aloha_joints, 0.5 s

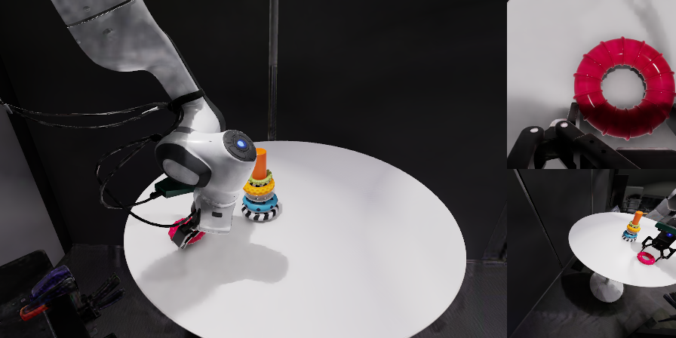R joints 6 34 -8 -127 59 139 29, 483 58 8, -7 49 -87, 99 15 0, 85. Camera 175 -494 537, 60 64 -48, 72 -69 -2
[0.107, 0.595, -0.138, -2.210, 1.027, 2.423, 0.507, 0.96]

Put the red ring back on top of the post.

[0.137, 0.467, -0.192, -2.248, 0.938, 2.350, 0.603, 0.72]
